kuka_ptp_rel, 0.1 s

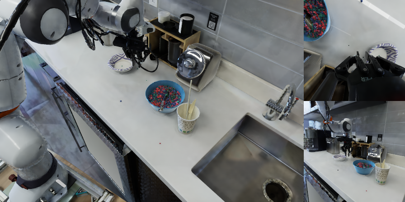R joints -5 18 6 -109 -4 126 -7, 613 -4 74, -4 -3 -100, -16 99 -2, 30. Camera -76 -512 741, 57 35 -74, 52 -85 0

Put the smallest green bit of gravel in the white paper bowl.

PTP_REL {A1 -0.81, A2 0.18, A3 -0.08, A4 -0.51, A5 -0.17, A6 0.77, A7 -3.19}
